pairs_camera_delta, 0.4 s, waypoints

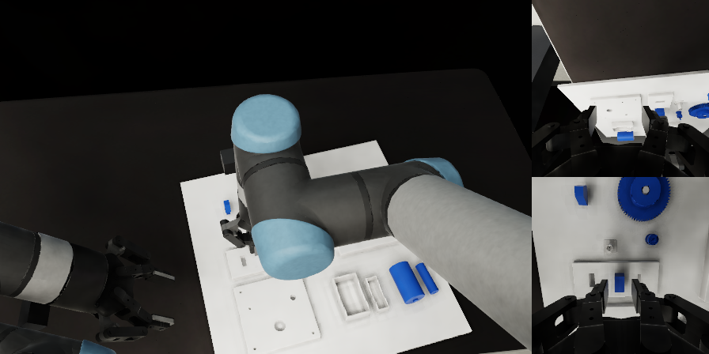R 0 103 774, 0 57 82, 97 -21 15, 27. L -144 170 680, 67 37 65, -9 -82 56, 51. Camera 755, 0 -57 -82

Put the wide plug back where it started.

R: position x=+0 y=+4 z=+4 rotation rx=-0.6 ry=+0.0 rz=+0.1 grip=+1 | L: position x=+0 y=+0 z=+0 rotation rx=+0.2 ry=+0.2 rz=-0.2 grip=+1
